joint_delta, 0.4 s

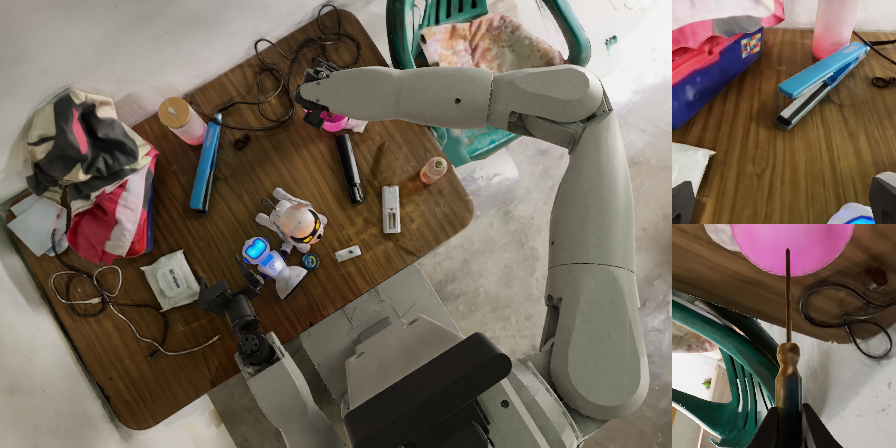R joints -74 -40 94 87 38 -25 86, 661 -223 218, 24 -42 -88, 87 49 0, 12. L joints -32 3 2 -125 5 27 0, 436 238 167, 91 -1 -41, 0 -100 3, 90. Camera 306 6 1314, 7 -4 -100, -52 -85 0

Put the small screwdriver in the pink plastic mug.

R516509504486503494481488 L500500500500500500500499
